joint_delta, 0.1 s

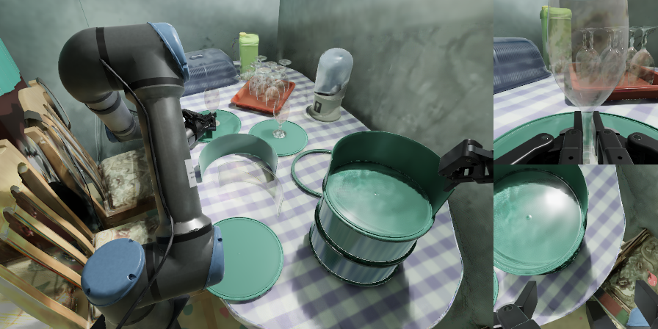R joints -16 -47 -110 -107 69 72, 272 -198 395, 38 0 -93, 0 -100 0, 87. L joints -47 -131 -102 -131 -45 182, 727 560 55, 100 -4 -5, -4 -100 0, 11. Camera -114 -7 703, 66 32 -68, 44 -90 0

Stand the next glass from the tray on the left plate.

R500500500500500500501 L503496496506503500492
